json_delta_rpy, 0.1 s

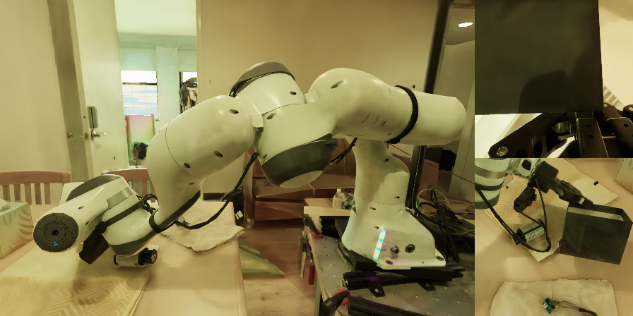R 803 18 130, 51 -80 -31, 54 58 -61, 3. Camera 259 616 460, 16 -96 -22, -99 -16 2

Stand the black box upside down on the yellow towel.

{"arm": {"position": {"x": -8.1, "y": 11.1, "z": -1.1}, "rotation": {"roll": -5.3, "pitch": 8.1, "yaw": 2.8}, "grip": 0.00}}
